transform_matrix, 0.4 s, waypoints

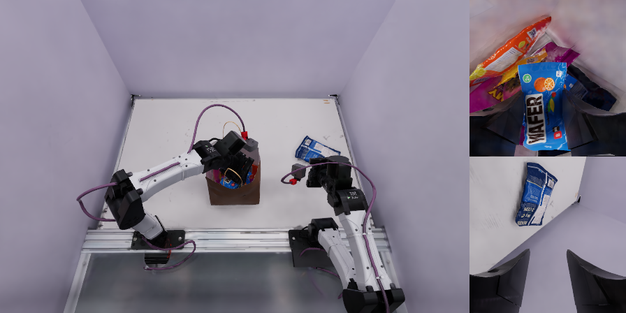R 230 -332 200, 76 0 -65, 65 0 76, 55. L 203 -8 168, 22 -48 -85, -67 -70 23, 51. Camera -163 14 969, 49 -1 -87, -1 -100 1
right matrix: 0.003 0.649 0.761 0.230 1.000 -0.004 -0.001 -0.332 0.002 0.761 -0.649 0.200; gripper: 0.055
left matrix: 0.707 -0.673 0.219 0.203 -0.521 -0.705 -0.481 -0.008 0.478 0.226 -0.849 0.168; gripper: 0.051

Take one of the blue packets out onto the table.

right matrix: 0.005 0.649 0.761 0.229 1.000 -0.007 -0.001 -0.332 0.005 0.761 -0.649 0.200; gripper: 0.056
left matrix: 0.436 -0.877 0.203 0.219 -0.665 -0.466 -0.584 0.025 0.606 0.119 -0.786 0.271; gripper: 0.046
